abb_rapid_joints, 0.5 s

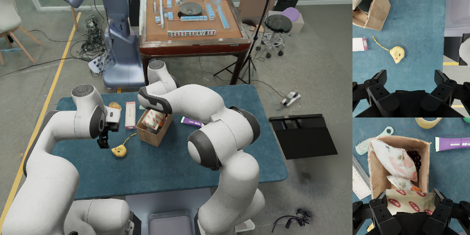R joints 20 14 6 -111 -2 126 8, 550 12 215, 2 0 -100, -44 -90 -1, 72. L joints 0 -41 -1 -153 0 112 45, 329 246 310, 0 1 -100, -100 1 0, 85. Camera -129 -33 1147, 55 -4 -83, -5 -100 1
T_ROB_R: MoveAbsJ [19.8,14.1,6.1,-111.5,-2.3,126.5,8.4], vmax, fine, tool0;
T_ROB_R: g_MoveTo 71.7;
T_ROB_L: MoveAbsJ [-0.1,-40.9,-1.1,-152.7,-0.3,111.6,45.4], vmax, fine, tool0;
T_ROB_L: g_MoveTo 84.9;

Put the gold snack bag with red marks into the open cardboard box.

T_ROB_R: MoveAbsJ [20.4,18.3,6.4,-105.6,-2.1,123.7,9.7], vmax, fine, tool0;
T_ROB_R: g_MoveTo 31.9;
